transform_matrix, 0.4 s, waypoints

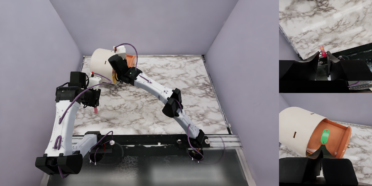R 448 154 240, 93 16 -34, 17 -98 1, 2. L 196 295 204, 43 -14 -89, -30 -95 0, 30. Camera -113 44 852, 49 -1 -87, -1 -100 0
right matrix: 0.330 0.175 0.928 0.448 0.066 -0.985 0.162 0.154 0.942 0.007 -0.336 0.240; gripper: 0.002
left matrix: 0.852 -0.304 0.426 0.196 -0.270 -0.953 -0.140 0.295 0.448 0.004 -0.894 0.204; gripper: 0.030

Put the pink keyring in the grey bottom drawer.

right matrix: 0.342 0.184 0.922 0.447 0.083 -0.983 0.166 0.155 0.936 0.020 -0.351 0.232; gripper: 0.000
left matrix: 0.853 -0.302 0.426 0.196 -0.269 -0.953 -0.137 0.295 0.447 0.002 -0.894 0.204; gripper: 0.015
